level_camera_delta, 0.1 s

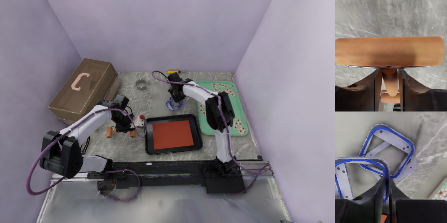R 87 803 555, -7 90 43, 87 -16 47, 9. L -216 771 331, 29 96 0, 5 -1 -100, 23. Camera 862, 2 86 50, 100 -2 0

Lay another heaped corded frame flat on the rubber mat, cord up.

R481484446498457506491 L500500500500500500477
